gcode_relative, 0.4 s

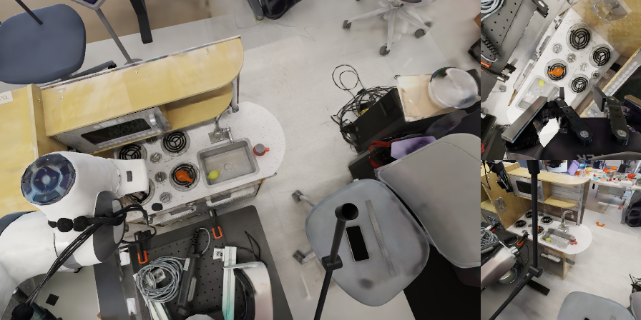R 468 41 416, 21 5 -98, 77 61 20, 50. Camera 254 -196 1070, 28 -8 -96, -27 -96 0

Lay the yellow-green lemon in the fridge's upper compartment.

G91 G1 X12.1 Y-35.1 Z-31.2 A0.8 B2.2 C-0.1 S49.6
